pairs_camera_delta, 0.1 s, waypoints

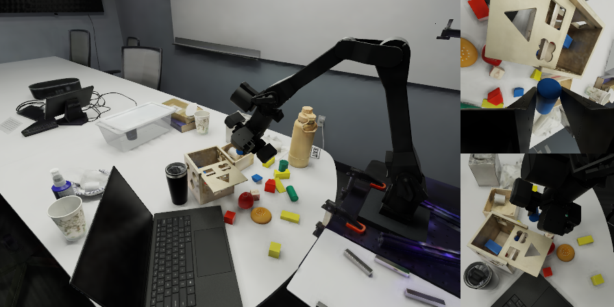R 41 -13 807, -32 56 77, -66 -71 24, 27. Camera 618, 2 -85 -53

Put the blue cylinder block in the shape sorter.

position x=-47 y=-45 z=+0 rotation rx=-11.3 ry=+13.5 rz=+20.6 grip=-7
